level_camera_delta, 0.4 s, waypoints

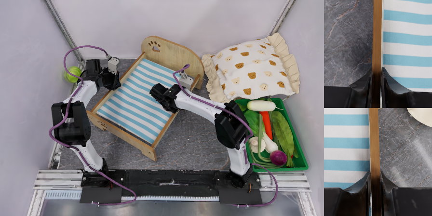R 83 829 515, 45 60 66, 84 -4 -54, 13. L -255 832 630, 42 65 64, 85 -3 -52, 12. Camera 949, -2 87 50, 100 3 0

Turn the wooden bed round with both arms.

R507470559506463502487 L489461451511465499488
